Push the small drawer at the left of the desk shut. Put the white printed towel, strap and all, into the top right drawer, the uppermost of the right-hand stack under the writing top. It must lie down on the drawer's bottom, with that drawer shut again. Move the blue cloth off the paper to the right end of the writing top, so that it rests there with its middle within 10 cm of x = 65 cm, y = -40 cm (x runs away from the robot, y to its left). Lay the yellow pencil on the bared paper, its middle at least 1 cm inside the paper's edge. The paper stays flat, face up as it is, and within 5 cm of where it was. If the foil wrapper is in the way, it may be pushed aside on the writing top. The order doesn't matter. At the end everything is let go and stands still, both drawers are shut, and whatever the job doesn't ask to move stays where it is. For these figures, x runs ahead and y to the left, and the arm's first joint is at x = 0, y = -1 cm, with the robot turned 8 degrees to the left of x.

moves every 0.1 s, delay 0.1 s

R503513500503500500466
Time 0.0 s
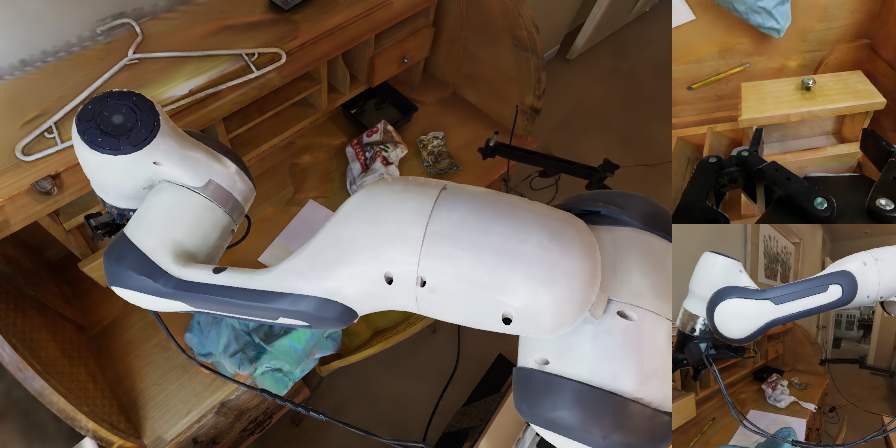C559 R418642338465590525422486439083e553580278

R505525501506499500466
R507536502509499501460
R510543502511500501460
R511544503511500502460
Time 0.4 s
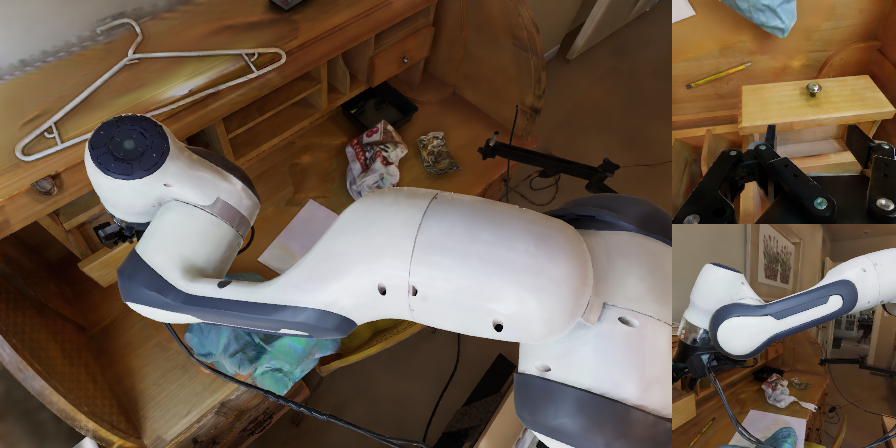C559 R418650338464588530423490437054e552581276

R511542504512501502460
R510540508513501504460
R508539511514502505463
R503533515515503508472
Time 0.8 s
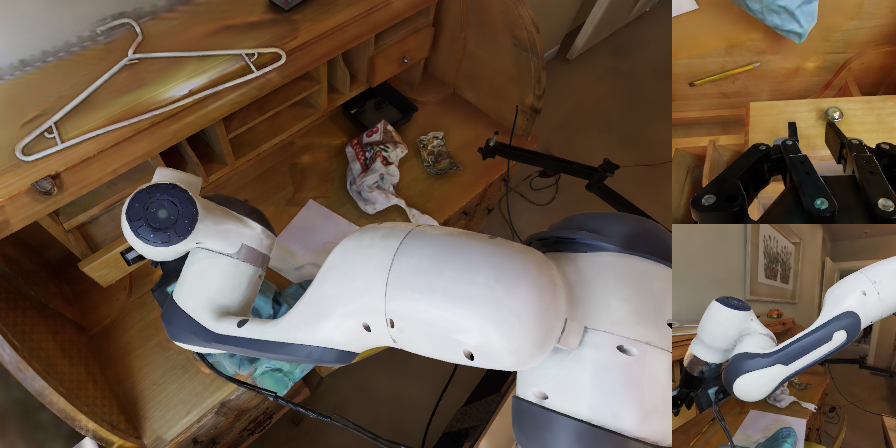C559 R420663340461583541423496436019e550582271

R498529519516504510481
R491517521512503508490
R486508523507502505500
R480500526504501503500
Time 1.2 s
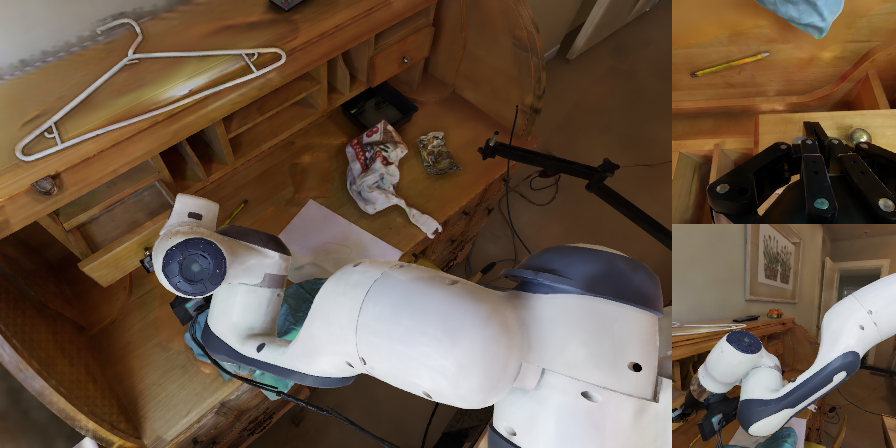C559 R420672345458575551422498438000e547588268

R474493530502501502500
R471493532
R470496531
R475498525
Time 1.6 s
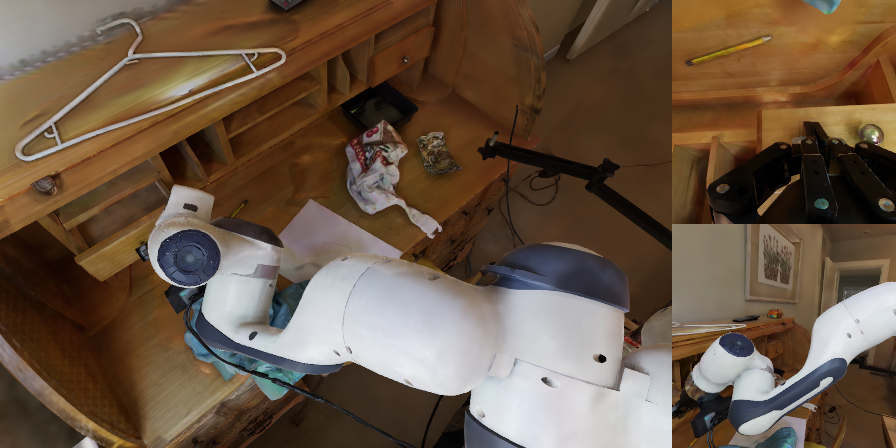C559 R415670352457573553421497439000e544593272

R476499522
R478500519
R479500517
R481500515
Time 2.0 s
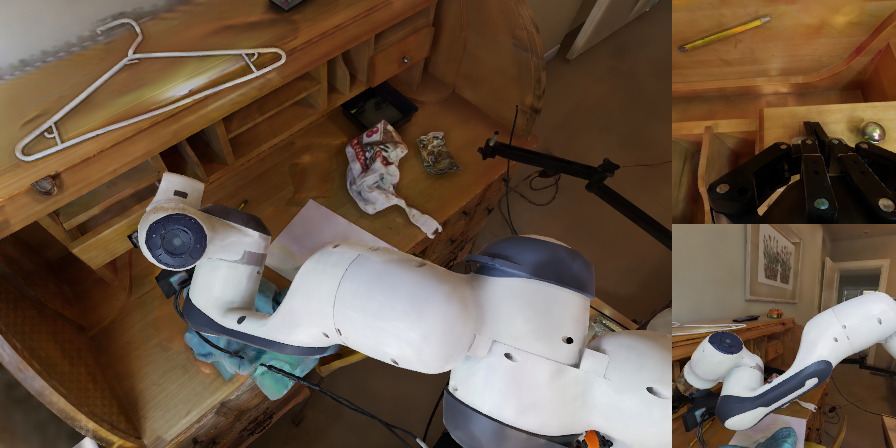C559 R410670357457573554420498440000e542599277

R484500511
R486500509
R487500509
R487500509
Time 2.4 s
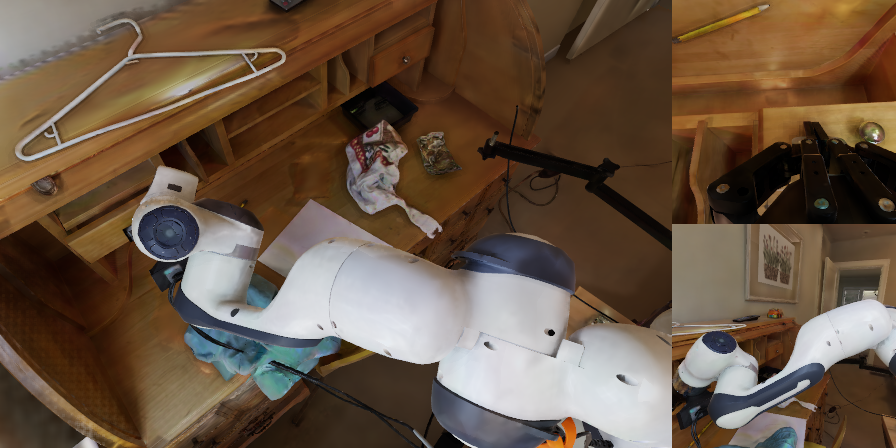C559 R407670360457573554420498440000e540603280

R487500510
R488500510
R490500507
R492500505
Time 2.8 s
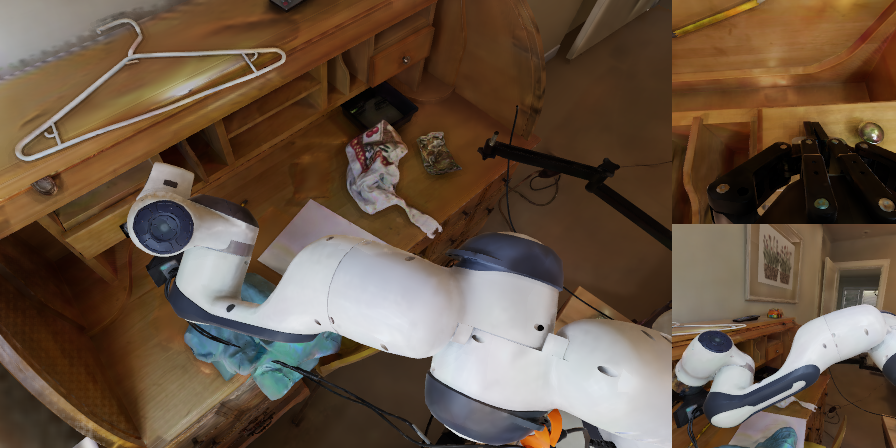C559 R406670362457573554420498440000e540606282

R494500503
R494499502
R495499503
R496499503
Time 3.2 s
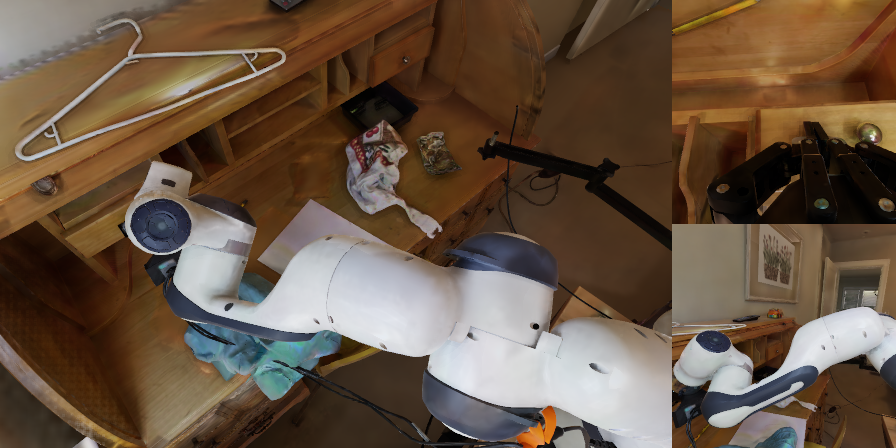C559 R405671362458573553421498439000e540607283

R496499504
R496499504
R497499504
R497498505
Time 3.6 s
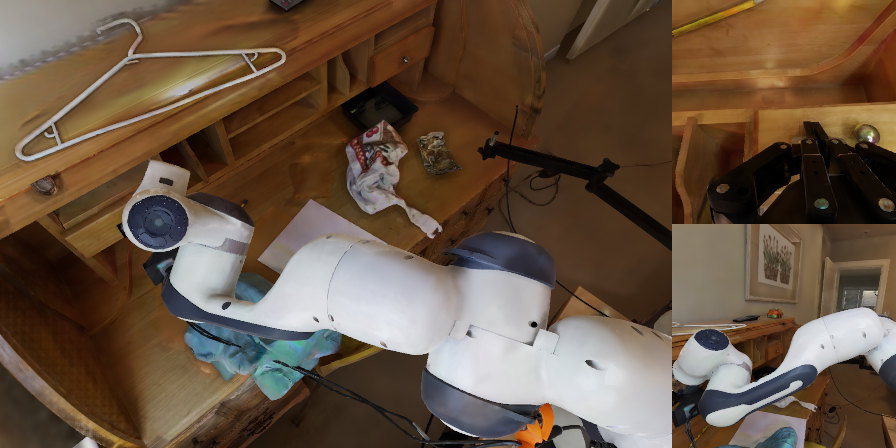C559 R405671362458574552421498439000e540608283

R498498505
R498498505
R498498505
R507494494
R517491483
R525488474
R534486470
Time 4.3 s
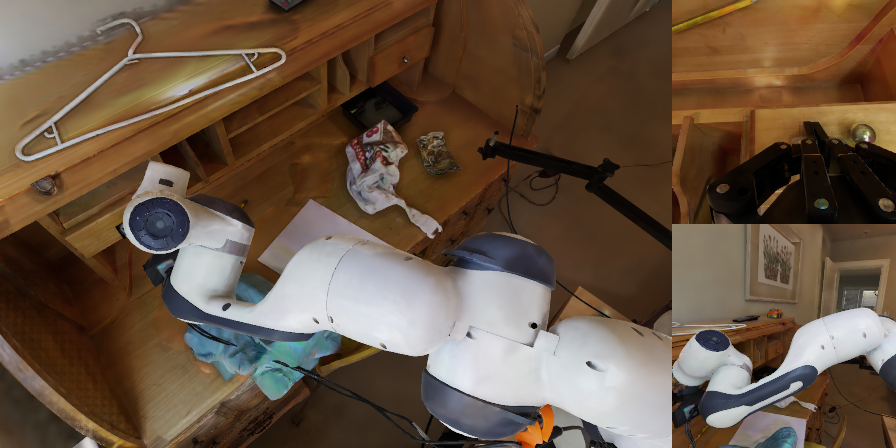C559 R404669360455572553422498437000e540605280

R542487467
R549490484498501500500
R554494501497500501500
R559498516496499502500
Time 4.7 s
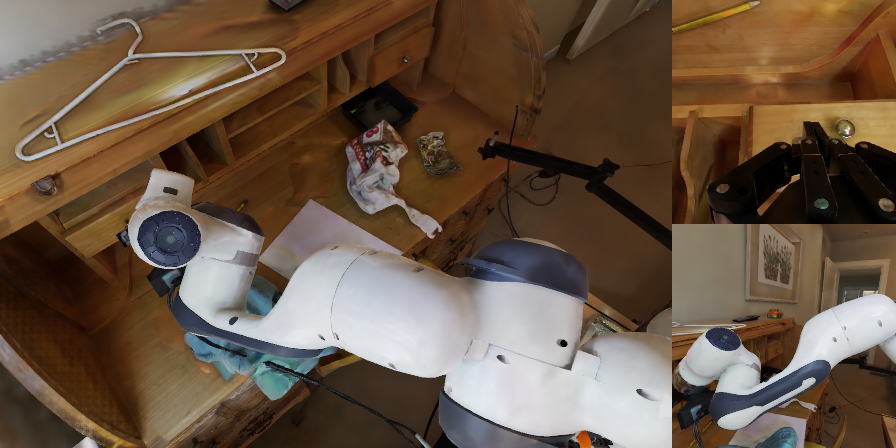C559 R409666356453571553423497436000e543597277

R561499523496498502500
R560499521495496501500
R550499509495496500500
R547496504495496500500
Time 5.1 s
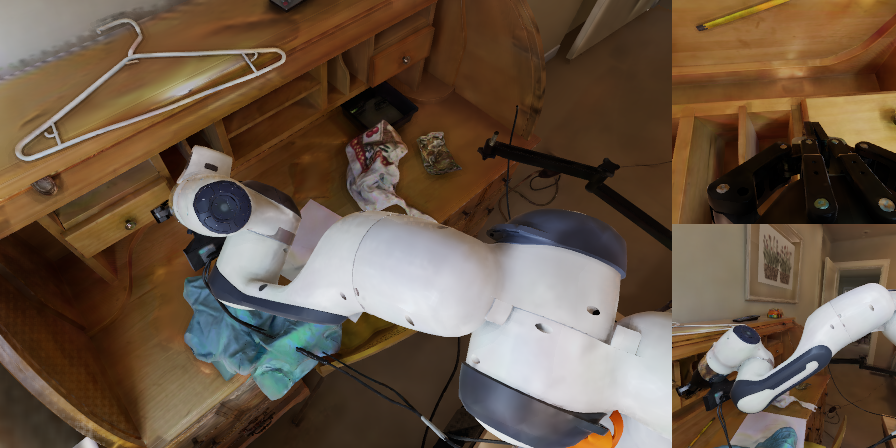C559 R422666370451570552423493436000e547589282

R546495502495495500500
R548494505494495500500
R544495501495495500500
R545493503495495500500
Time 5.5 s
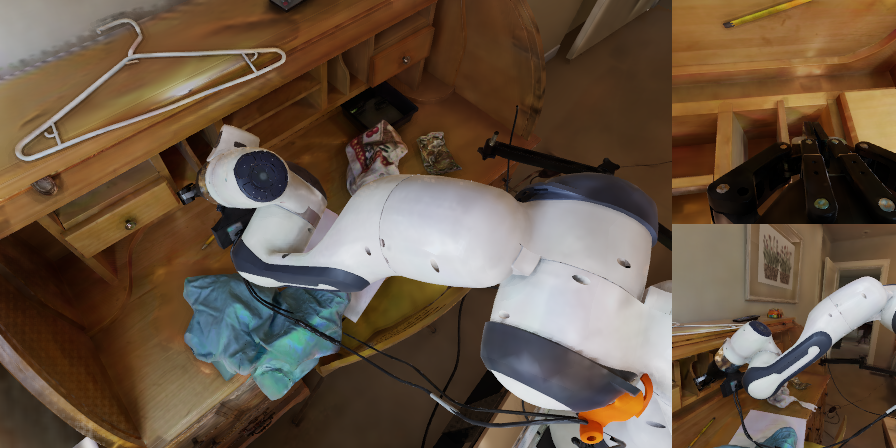C559 R432664379448570549425490434000e554583290

R545493502495495500500
R547493503494495499500
R542494498495496499500
R542492498495496499500
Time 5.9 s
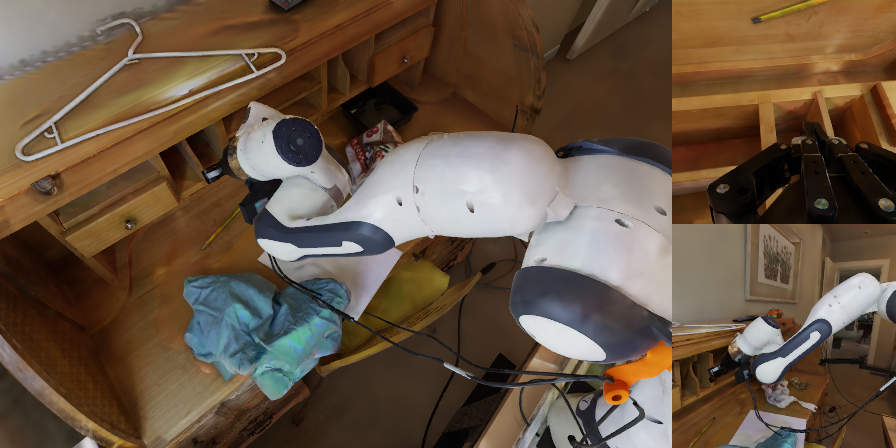C559 R441662387447571545427488433000e561579297

R542492496495496498500
R545492498495495498500
R540494494496496497500
R542494495495496496500
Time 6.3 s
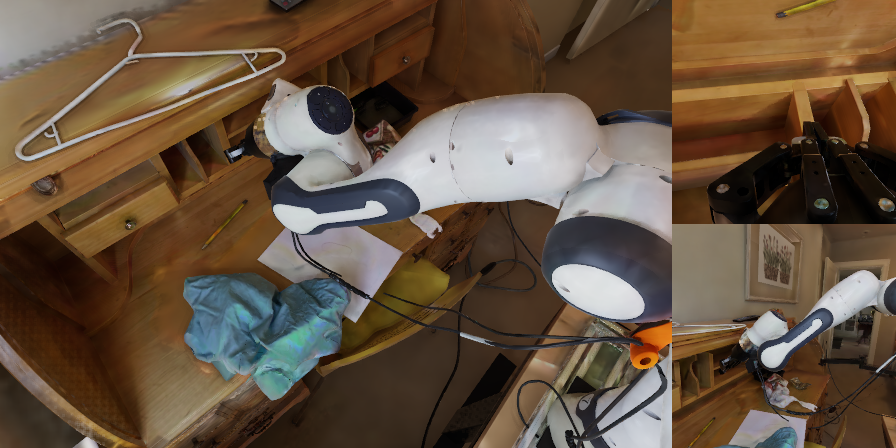C559 R450658395445572543428485432000e569575303

R542494494494496495500
R544492495494495495500
R538494491495496495500
R539494492495496494500
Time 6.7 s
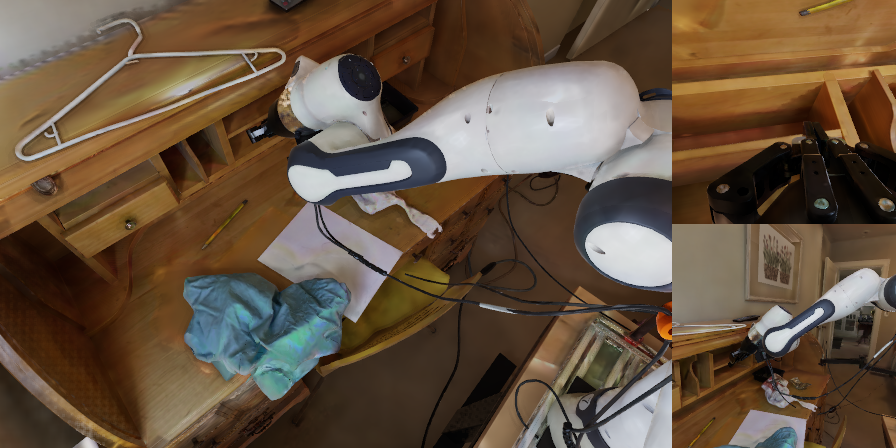C559 R460654403445573540429484431000e576573307

R539494491495496493500
R542493493494496493500
R536495490495496494500
R537494492495496494500
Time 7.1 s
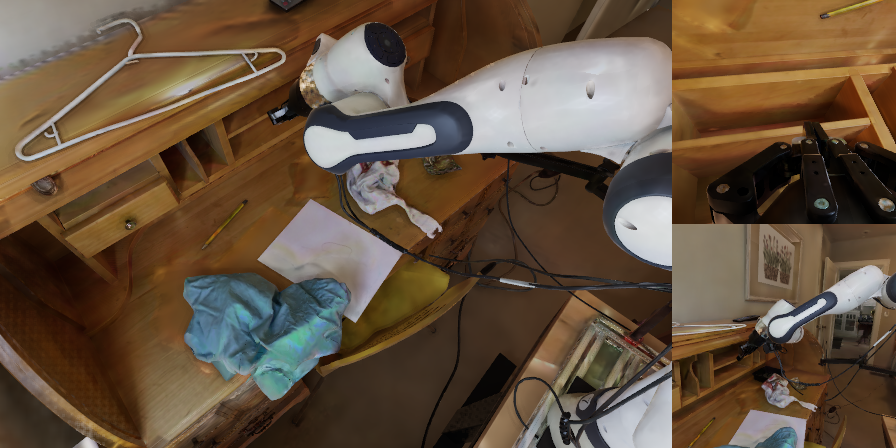C559 R471650410447577536430484431000e583570309

R538495492495496494500
R540495495494496494500
R534496492495497494500
R534496494495497494500
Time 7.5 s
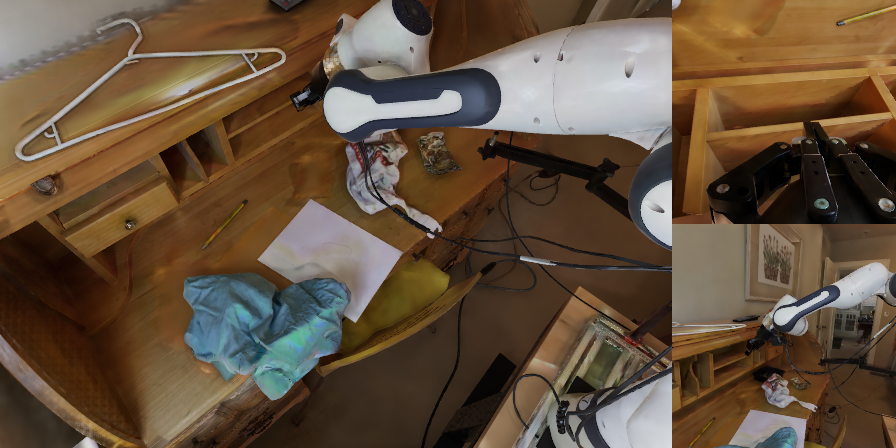C559 R481647415448579533430484430000e588568310

R534497494495496495500
R537497496494496495500
R532498494495496495500
R534498495495497495500
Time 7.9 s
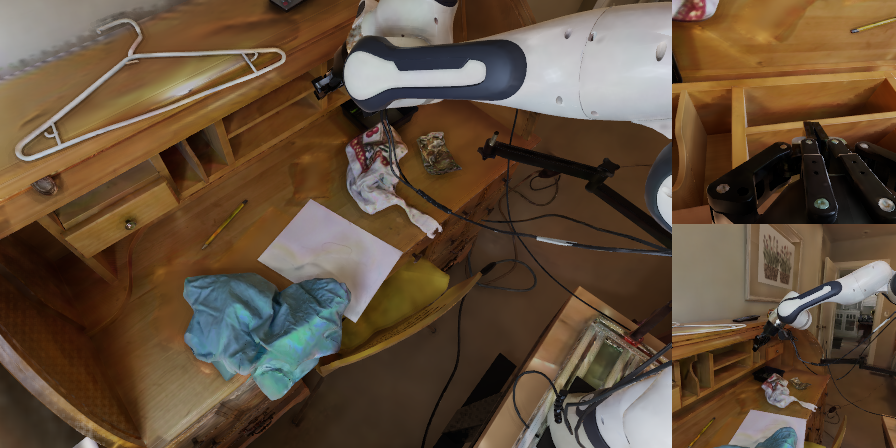C559 R492645422450582530431483430000e592567311

R534499494494497495500
R538499495494497495500
R532500493495497496500
R534501493495497496500
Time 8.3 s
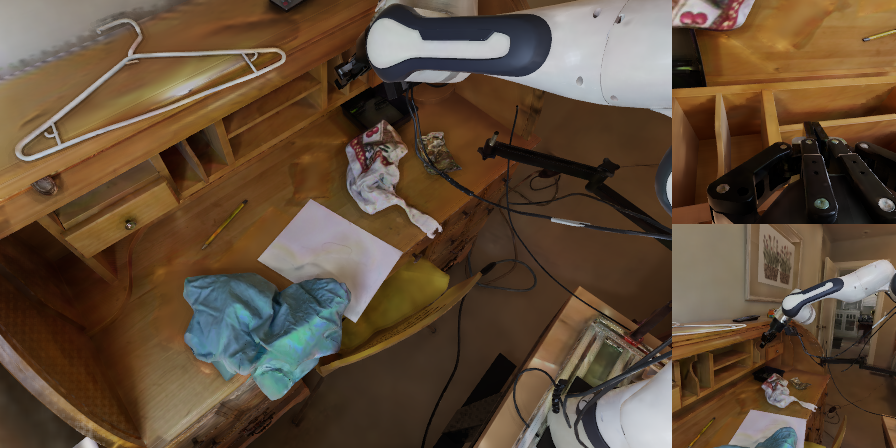C559 R502643426451583527431483430000e595566312

R535503493495497496500
R539504495494497496500
R533504492495498496500
R535505493495498496500
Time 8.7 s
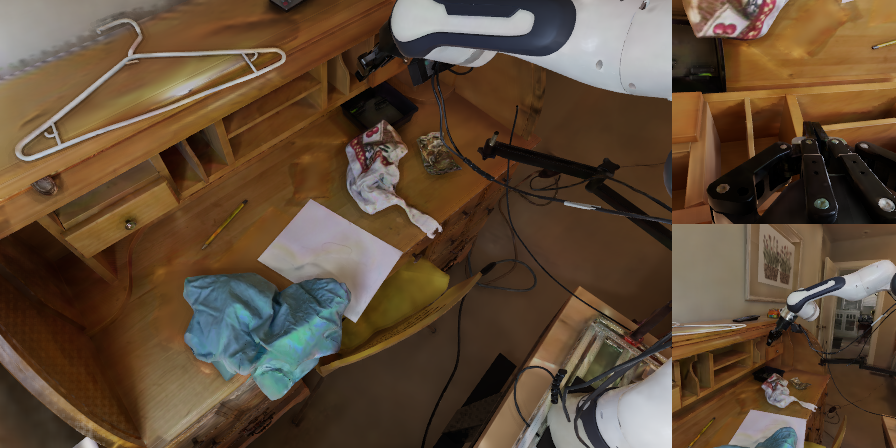C559 R513643431452584524432481429000e599566313

R536506493495498496500
R540507494494498496500
R533507491495498496500
R534508492495498496500
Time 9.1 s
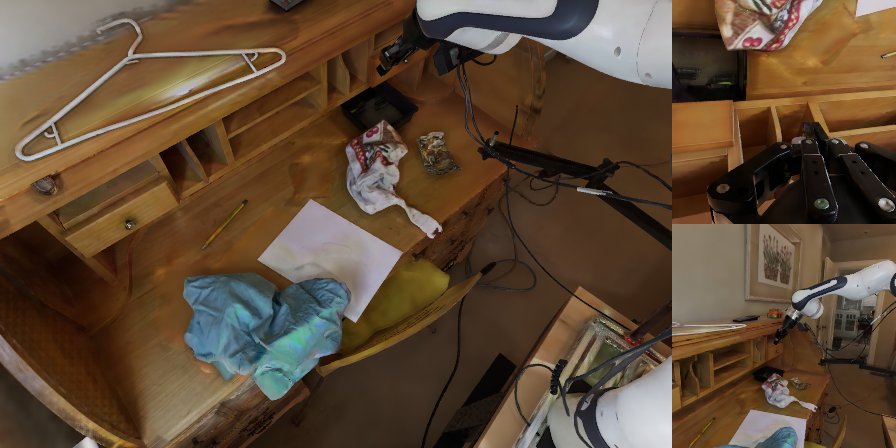C559 R525643435453586521432481429000e602566314

R535510491495498497500
R539512493494498497500
R532512491495499497500
R533514492495499497514
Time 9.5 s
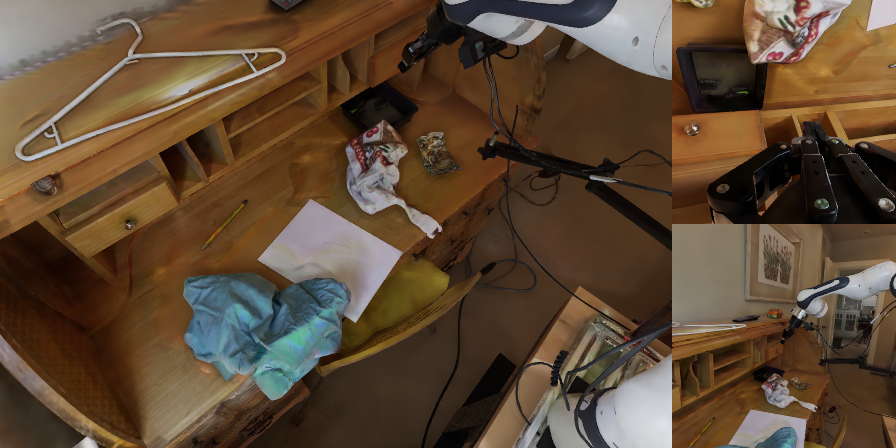C559 R538644439454587519432480430001e605566315

R532516491495499498507
R536519492495499498505
R530518491495499498500
R531521490495499498506
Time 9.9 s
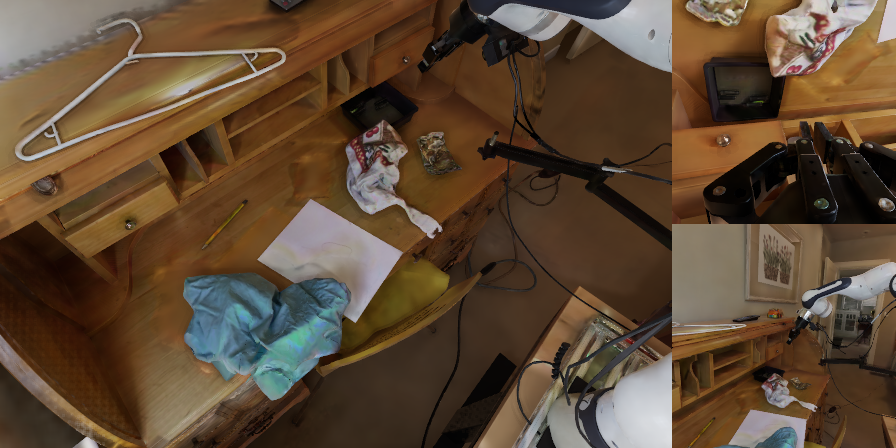C559 R549646441455587518432479430006e608567316

R531523489495499498506
R535526489495499498505
R528523487496499498500
R529526486496500499506
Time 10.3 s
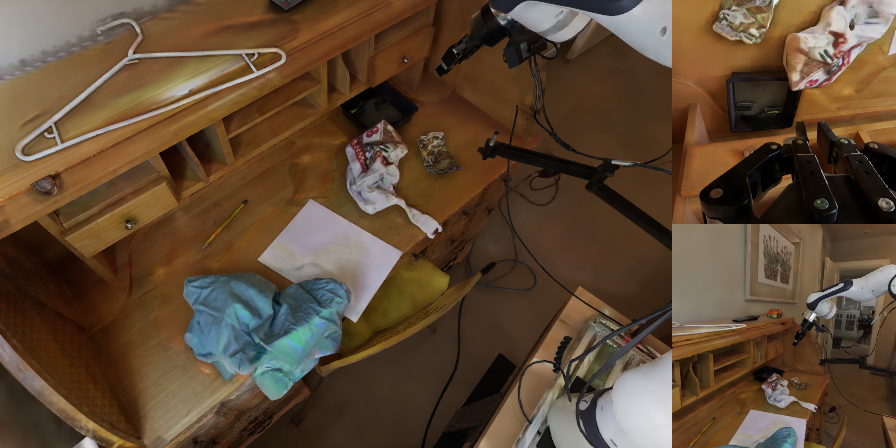C559 R561651443455588517432478430013e611568318

R530528483496500499506
R534532481496500499505
R528528480496500498500
R528530479496500498505
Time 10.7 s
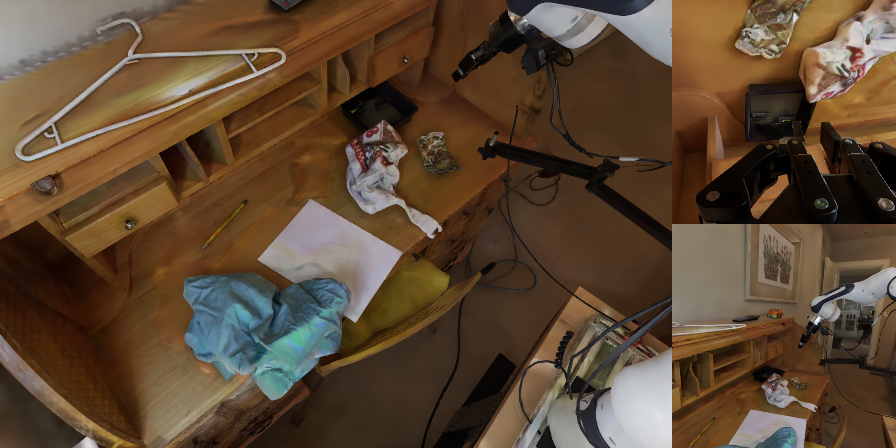C559 R571656444455588516431477431019e614568319

R528532478497501499505
R531535477497501499505
R526532477497501499500
R527534477498501499506
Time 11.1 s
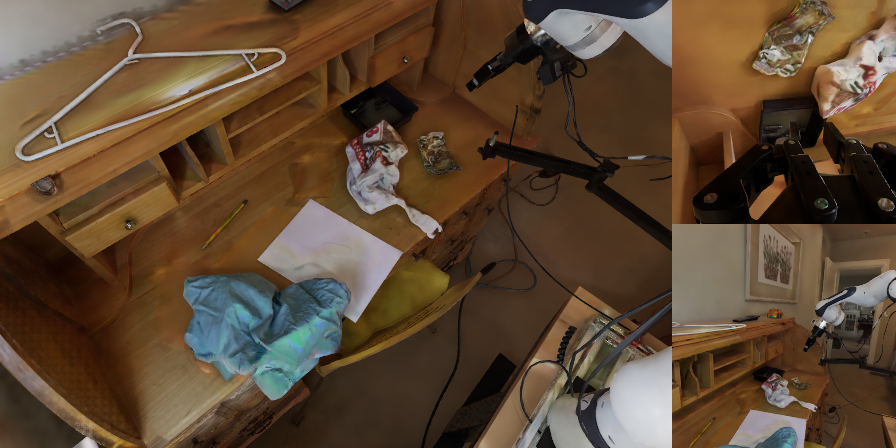C559 R581663443454587516431476431024e617569320

R526535477499502499506
R529538476499502499505
R523534476
R524535475498502498506
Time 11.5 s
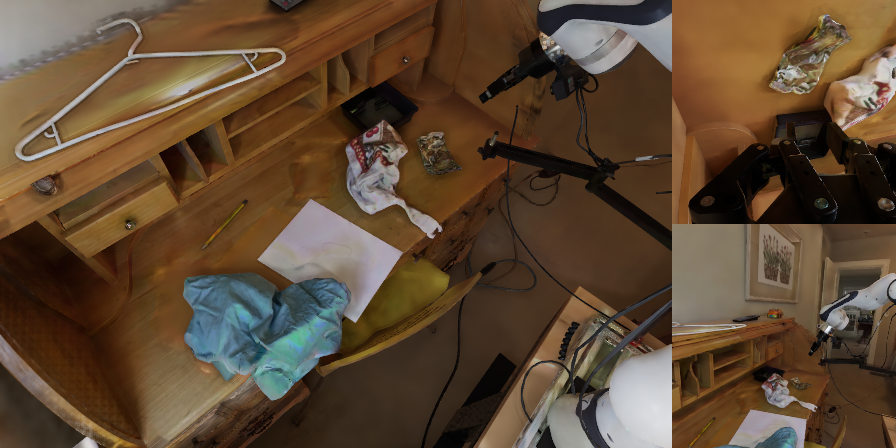C559 R591671442453587517431476432031e620570321

R524536475499502499506
R527539475499502499505
R522534475
R523536475499502499505
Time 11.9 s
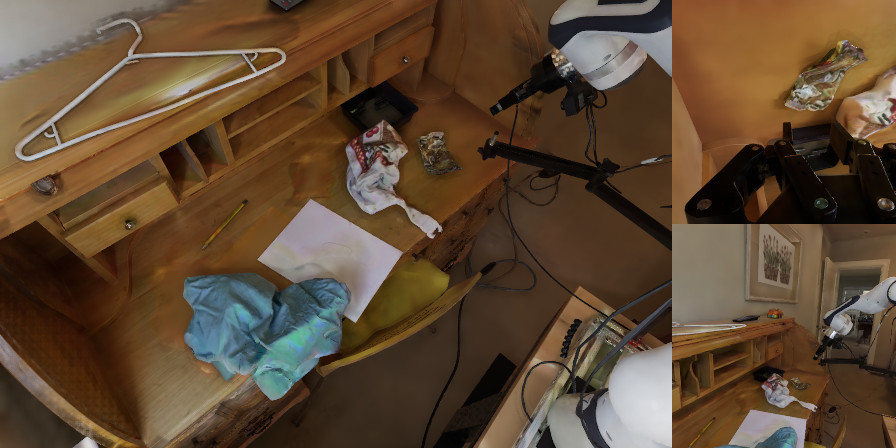C559 R599679440452586518430475433037e623571322

R523537475499502499505
R525540475499502499505
R520535475
R521536475499502499506
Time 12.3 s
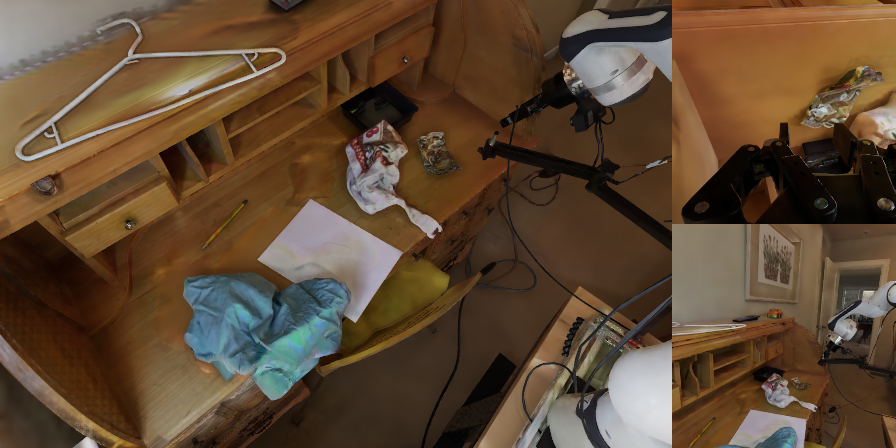C559 R608687439452585520429475434042e626573323

R522536476499502499506
R524539475499502499505
R519534476
R519536476499501499506
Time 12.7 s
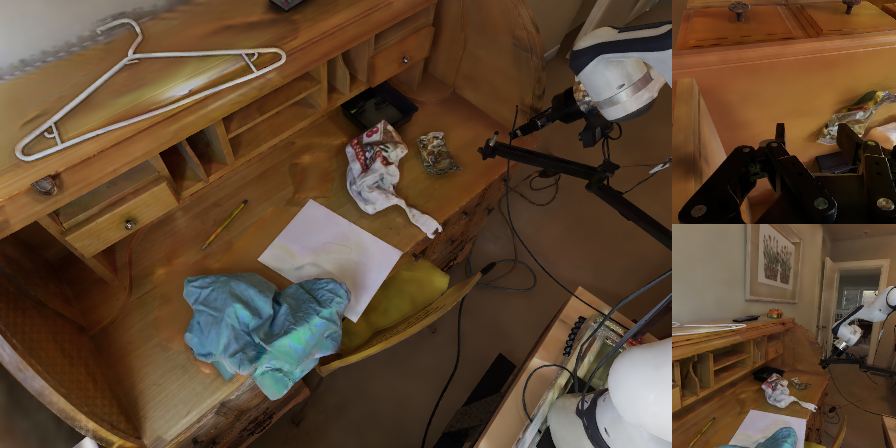C559 R617696437451584523428476435048e630576325

R520537477499501500506
R523540477500502500505
R518534478
R517535478499502500500
